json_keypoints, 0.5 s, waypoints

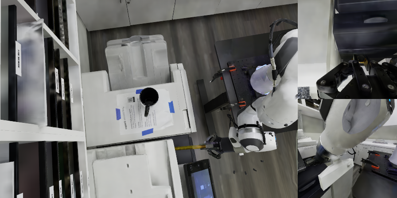R 415 284 88, 74 -6 -67, 11 99 4, 19. Camera 689 196 1225, -4 -19 -98, -98 20 0
{"arm": {"points": [326.1, 291.7, 168.2, 413.1, 264.9, 87.6, 417.5, 304.1, 89.0]}}

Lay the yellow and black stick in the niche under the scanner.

{"arm": {"points": [380.1, 276.9, 87.3, 482.0, 262.8, 24.6, 482.8, 282.8, 24.7]}}
